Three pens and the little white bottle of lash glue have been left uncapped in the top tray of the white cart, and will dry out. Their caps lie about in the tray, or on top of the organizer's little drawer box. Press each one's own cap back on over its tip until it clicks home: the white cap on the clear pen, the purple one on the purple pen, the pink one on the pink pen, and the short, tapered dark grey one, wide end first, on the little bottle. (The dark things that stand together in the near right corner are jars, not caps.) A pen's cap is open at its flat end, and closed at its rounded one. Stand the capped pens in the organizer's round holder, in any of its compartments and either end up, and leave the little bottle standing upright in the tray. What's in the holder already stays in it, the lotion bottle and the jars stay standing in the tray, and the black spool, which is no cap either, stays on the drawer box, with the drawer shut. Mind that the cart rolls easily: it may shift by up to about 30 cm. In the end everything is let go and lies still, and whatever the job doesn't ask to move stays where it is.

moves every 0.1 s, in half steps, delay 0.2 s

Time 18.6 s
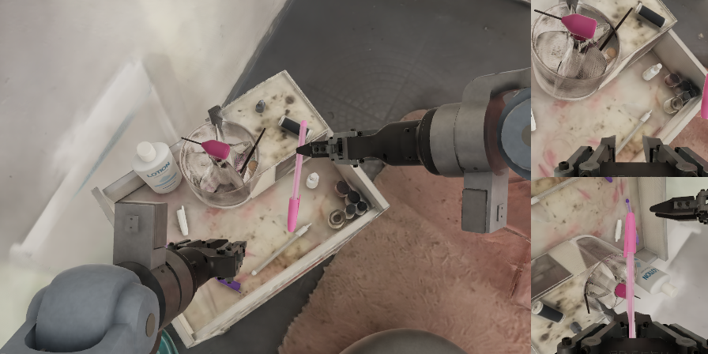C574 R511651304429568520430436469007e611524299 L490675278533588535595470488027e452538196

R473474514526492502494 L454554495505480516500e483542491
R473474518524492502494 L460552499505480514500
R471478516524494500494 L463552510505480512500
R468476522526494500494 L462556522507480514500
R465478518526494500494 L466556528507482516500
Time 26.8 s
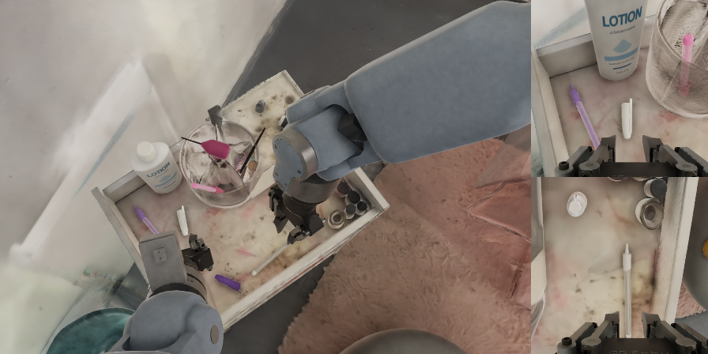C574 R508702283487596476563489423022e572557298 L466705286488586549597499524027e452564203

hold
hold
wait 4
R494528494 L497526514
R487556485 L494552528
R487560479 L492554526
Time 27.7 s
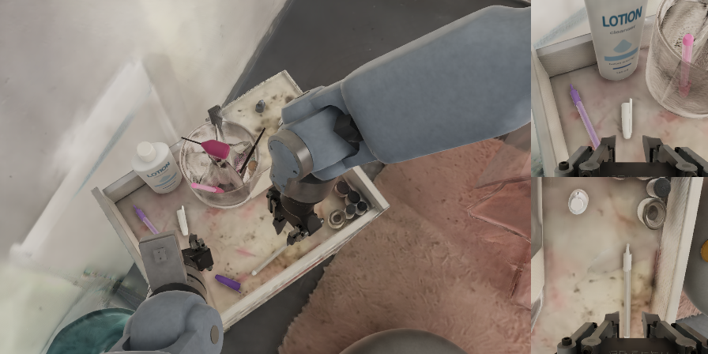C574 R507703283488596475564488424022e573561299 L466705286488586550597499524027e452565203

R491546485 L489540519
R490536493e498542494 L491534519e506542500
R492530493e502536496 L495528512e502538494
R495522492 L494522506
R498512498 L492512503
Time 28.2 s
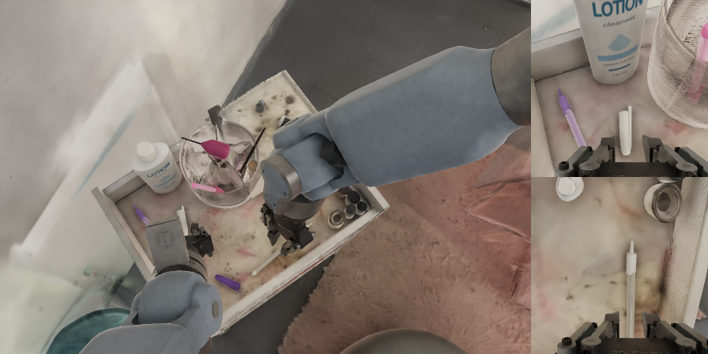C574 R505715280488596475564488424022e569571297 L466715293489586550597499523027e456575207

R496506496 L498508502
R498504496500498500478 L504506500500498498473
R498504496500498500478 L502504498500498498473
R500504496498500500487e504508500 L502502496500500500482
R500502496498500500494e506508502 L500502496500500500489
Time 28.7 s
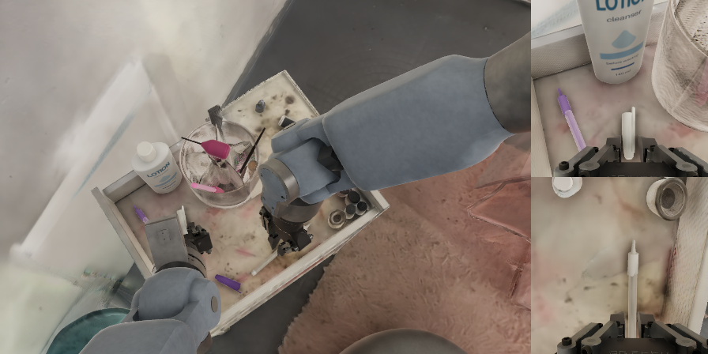C574 R505717279488596475564488424010e569574297 L465718294488586550597499524015e456578207

R500502498500500500494 L500502496498500500489
R500502498500500500494 L498502498498500500489
R500466498500508504494 L498466498508498499490
R500430498501518510494 L500428500516494499490
R496416502499528516494 L511420487526492498490
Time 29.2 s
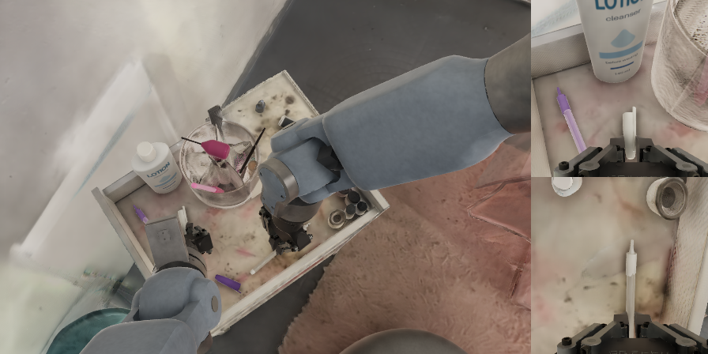C574 R505717279487596474563488423007e572574297 L465717293488586550597499525012e455578205

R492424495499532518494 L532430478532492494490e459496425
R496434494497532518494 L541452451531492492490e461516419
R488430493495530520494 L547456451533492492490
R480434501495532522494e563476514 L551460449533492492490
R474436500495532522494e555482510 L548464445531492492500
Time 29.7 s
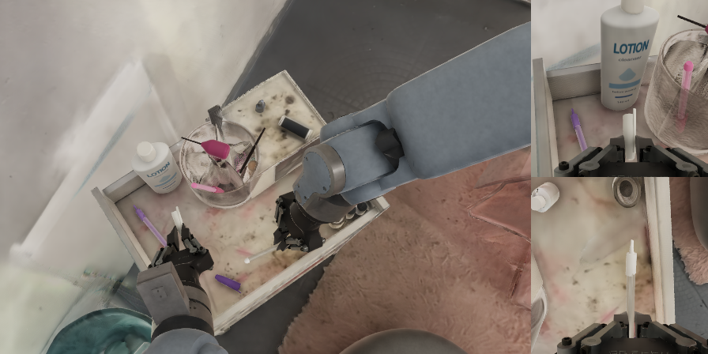C574 R504700280468593480541495409007e588565304 L467699289485569570595490531006e447575190

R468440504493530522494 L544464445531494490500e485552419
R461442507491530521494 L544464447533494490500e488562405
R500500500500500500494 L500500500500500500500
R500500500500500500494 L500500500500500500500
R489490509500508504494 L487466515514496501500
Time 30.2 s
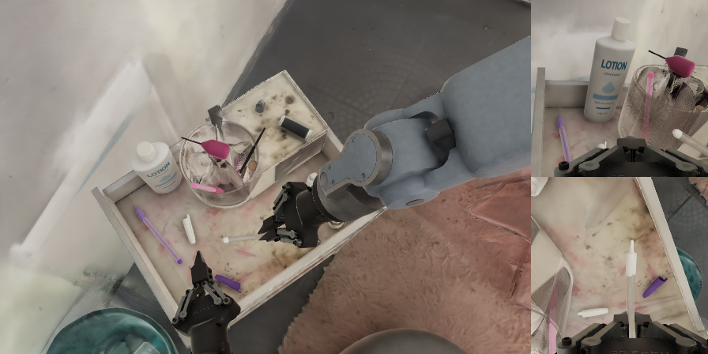C574 R498688281450585486518495402007e601563307 L476691277484551585592476532000e443584175

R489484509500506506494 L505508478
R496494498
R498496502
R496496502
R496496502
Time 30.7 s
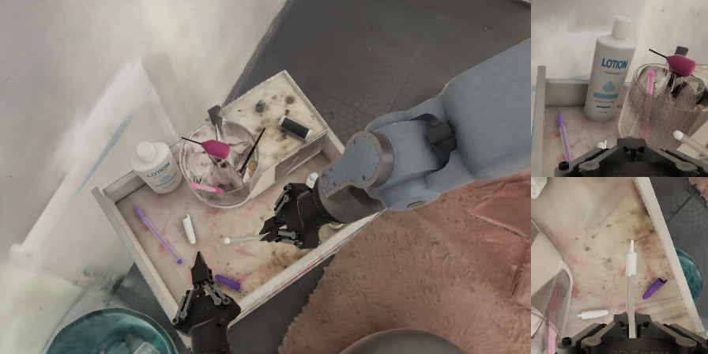C574 R498688281449585487516495401007e602564307 L475689278483548586592476532000e443584174

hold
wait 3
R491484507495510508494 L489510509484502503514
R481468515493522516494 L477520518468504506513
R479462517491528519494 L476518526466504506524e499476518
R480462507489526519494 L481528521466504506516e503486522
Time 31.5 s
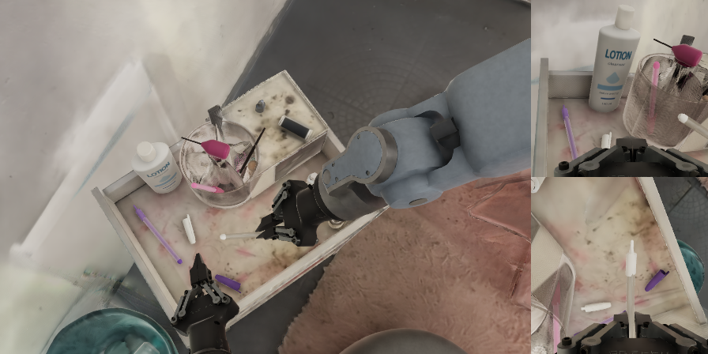C574 R496685283444582488511494401007e604564307 L474692278483556581592480533006e443582175

R481462509487524519494e526502500 L487540509464504504510
R479462511487524521494e520498499 L491538509464506504500
R479462517487524521494 L489536511464506504500
R479460517487524521494 L489538513464506504500
R481464513485522521494 L489520513480504503500
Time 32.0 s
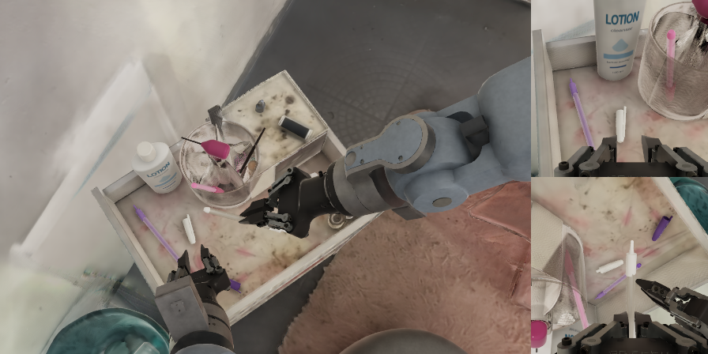C574 R490675287428569495490483402007e612566307 L472701280485580558594494533025e445577184

R481464511485522521494e510504499 L489502509e502508502
R479462513482522523494e504500500 L494502498e499510490
R479462511484518523494 L498504496
R481464513485516521494
R487476509485514517494
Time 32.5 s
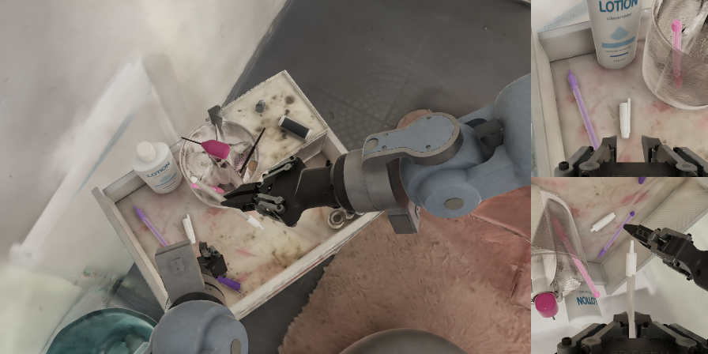C574 R484665291415552503476466409007e616569307 L471704282485586548595499531025e447577190

R486476507489512513494e488494501
R492488505493506508494e480482503
R492486501496502506494
R491486507495506508494
R491484507495506510494
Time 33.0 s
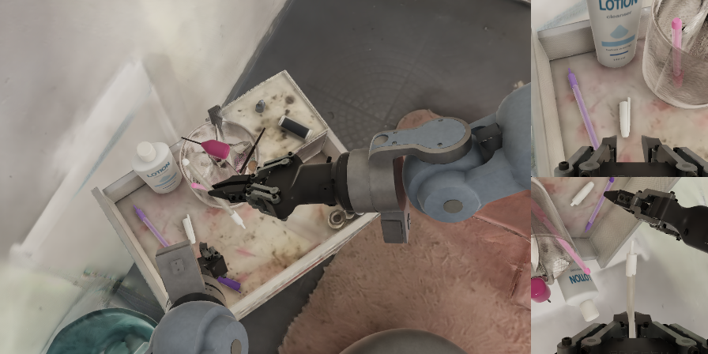C574 R481660293410542507472454416007e617570307 L471705282485586548595499531025e447577190

R494490504493504508494
R493490508493506508494e492496501
R493488508493506508494e490496501
R494492500
R496494502
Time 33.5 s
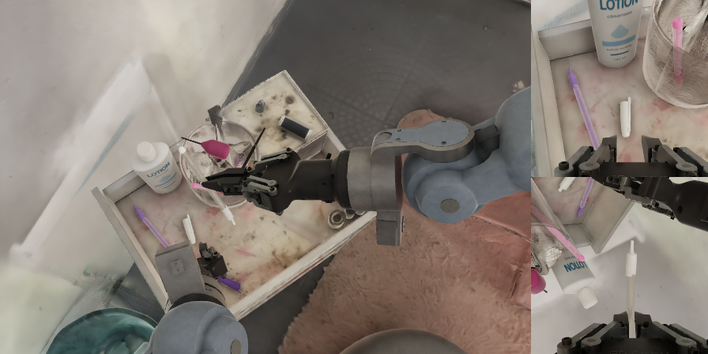C574 R479656295407535509472447420007e616571307 L470705282485586548595499531025e447577190

R498496502
R498496502
R498496502
R498496502
hold
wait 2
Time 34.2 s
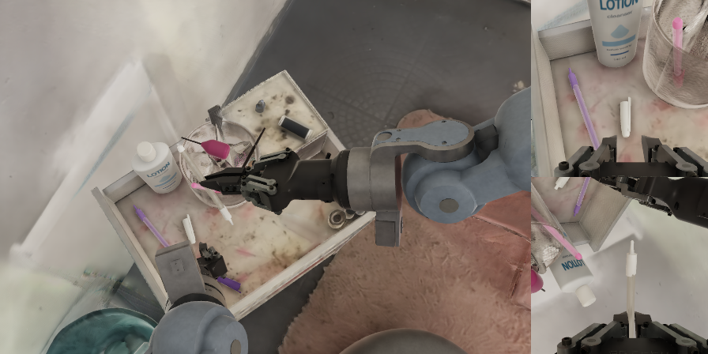C574 R479655295407535510472446421007e616571307 L470705282485586548595499531025e447578190

hold
L495526516
L490552529502498500500
L488550527
L489538521
L490532523
L495526518
L495518512e508522503
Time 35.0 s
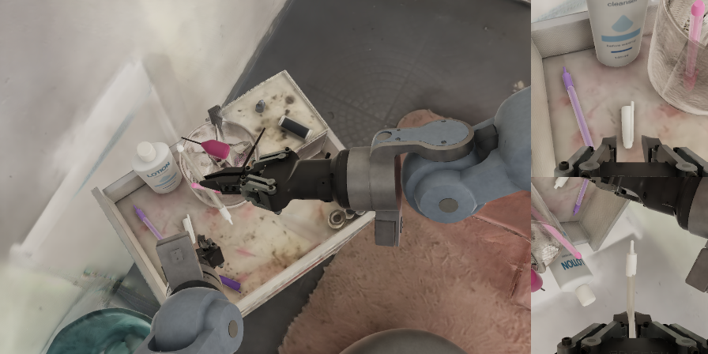C574 R479655295407534510472446421007e616571307 L469714287485586549595499532025e450584194

L497510508e504516498
L502508502
L500502502500500500475
Re492492501 L504500502500500500475
Re492492501 L504500502500502500484
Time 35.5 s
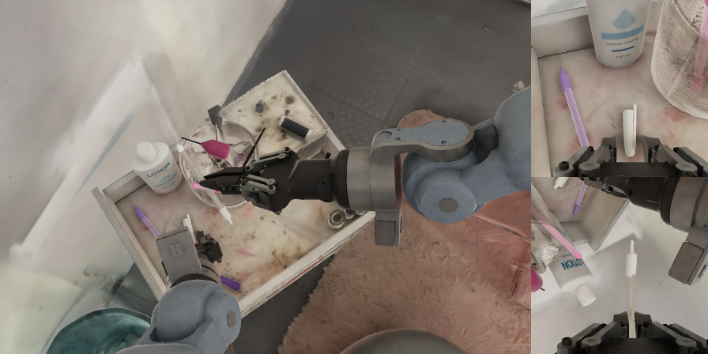C574 R479655295407534510472446421007e616571307 L467718289484586549595499532021e452588195

L504500502500502500489
L502500500500500500489
L500500500498500500489
R473500488 L509472491506498500490
R446500474 L515446481514496499490
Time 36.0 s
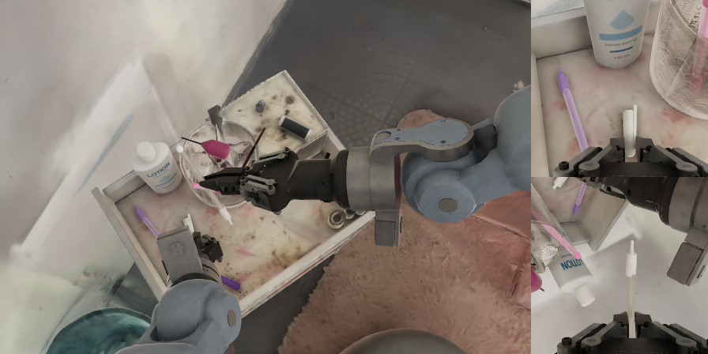C574 R479655295407535509472446421007e614570307 L468718289485586549595499532012e452587195

R452498473 L517454481512498499490
R466514468 L521458479518498497490
R467526460 L524452474530496498490e477512428
R476520462 L527454458532494496490e478520416
R493508487 L541458457533494492490
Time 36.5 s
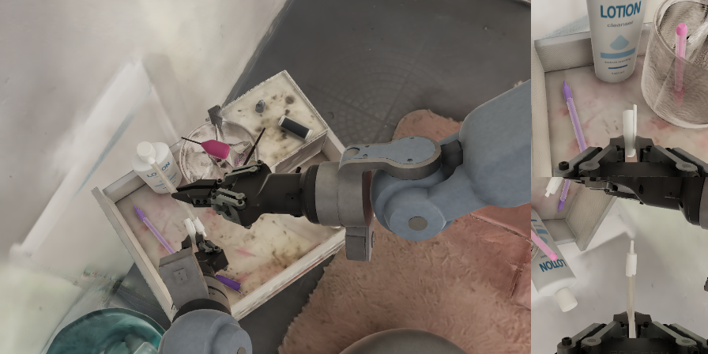C574 R469656289407534510472446421007e606572307 L470706287483578560594495534012e448585187

R502504504 L537452462535494492490
L533456458533494492490
L531456458533496492490
L529456460532496494490e503536424
L518476473518498495490e506534434
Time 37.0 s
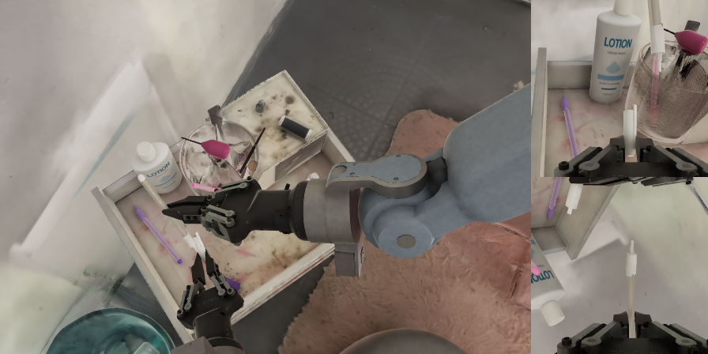C574 R467657286407534509472446421007e602574306 L476694278482556581591479535012e444590170

L514482475514498493490
L511464487520498495490
L514474477518498495490e514530445
L511484485512498497490e516532443
L501488488510498497490
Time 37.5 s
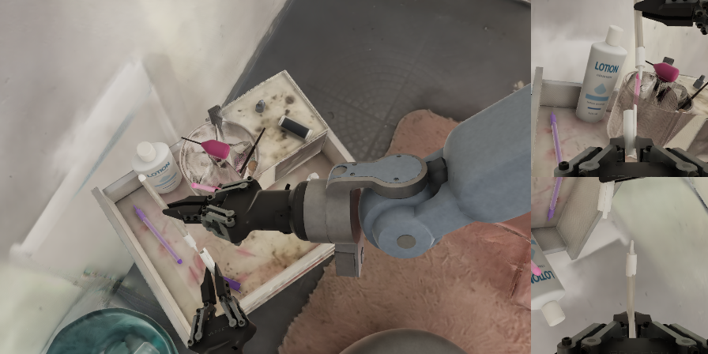C574 R467657286407534510472446421007e602574306 L481685272483539591590469531012e445595157

L500480498512500497490
L494482498510498499490e512518463
L496486498508498499490e517524457
L496490494508498499490
L496488496510500499490
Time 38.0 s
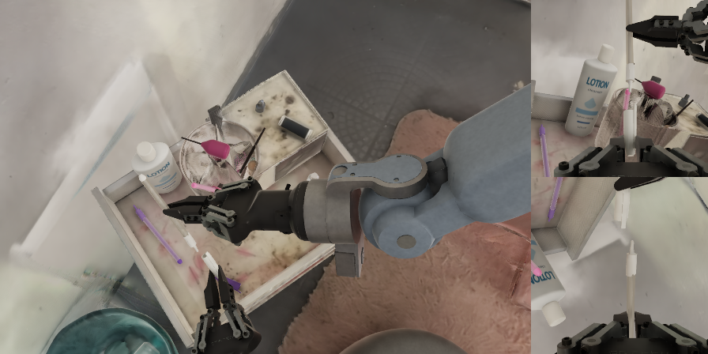C574 R467657286407534510472446421007e602574306 L482680271483530594589464528012e448601147

L494486498508500499490e514516469
L494494498e514514471
L496500496
hold
hold
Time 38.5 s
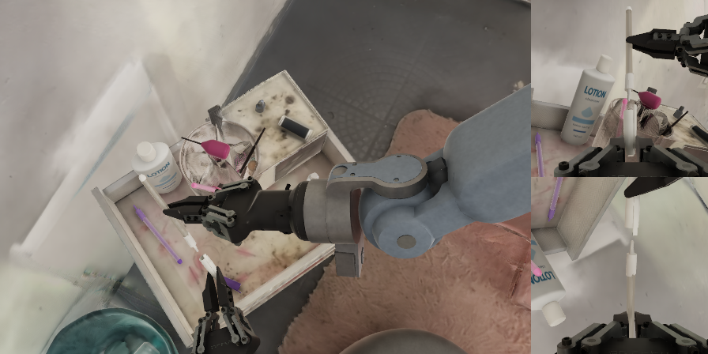C574 R467657286407534510472446421007e602574306 L482678270483525595588461526012e451604141

hold
R500506494498498498494
R503514490498498496494
R505512488 Le513514479
R507512488 Le518518473
R507512484
R509514483
